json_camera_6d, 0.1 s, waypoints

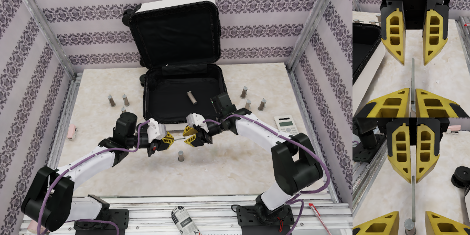R 38 76 906, -88 38 29, -17 -82 55, 23. L -19 85 902, 94 3 35, 18 82 -54, 3. Camera 977, -4 -54 -84
{"right": {"position": [0.038, 0.076, 0.906], "rotation": [-0.448, -0.429, -0.784, -0.174, -0.819, 0.547], "gripper": 0.023}, "left": {"position": [-0.019, 0.085, 0.902], "rotation": [0.304, -0.566, -0.767, 0.177, 0.824, -0.538], "gripper": 0.003}}

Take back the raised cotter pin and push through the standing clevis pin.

{"right": {"position": [0.038, 0.076, 0.906], "rotation": [-0.451, -0.428, -0.783, -0.176, -0.818, 0.548], "gripper": 0.000}, "left": {"position": [-0.019, 0.085, 0.902], "rotation": [0.300, -0.568, -0.767, 0.174, 0.823, -0.541], "gripper": 0.000}}
